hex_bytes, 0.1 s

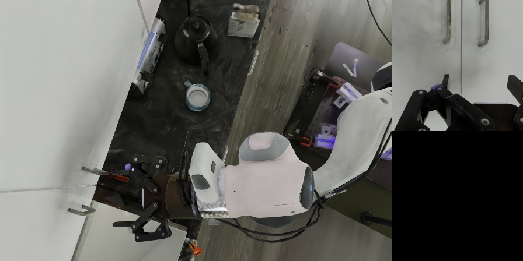R -142 764 -35, -95 32 -4, 4 0 -100, 87. Camera 1462, 1 99 12, 100 -1 0

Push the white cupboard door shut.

7FC7FF7FE800800800002
